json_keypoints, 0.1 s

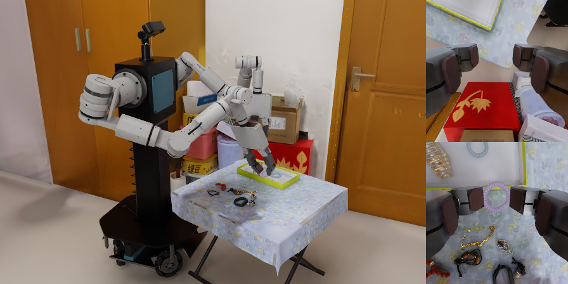R 585 54 80, 32 28 -91, 87 -47 16, 36. L 457 340 111, 0 0 -100, -100 2 0, 71. Camera 946 -1676 873, -32 88 -34, 94 34 0
{"right": {"points": [546.2, 20.7, 188.2, 560.4, 67.3, 75.0, 609.2, 40.7, 84.2]}, "left": {"points": [457.6, 340.4, 230.9, 412.0, 341.0, 110.9, 502.9, 339.0, 110.8]}}

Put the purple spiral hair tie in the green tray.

{"right": {"points": [561.2, 59.9, 179.5, 581.6, 111.8, 69.7, 628.0, 82.0, 78.4]}, "left": {"points": [459.4, 338.4, 232.1, 414.3, 338.9, 112.0, 505.0, 336.8, 112.1]}}
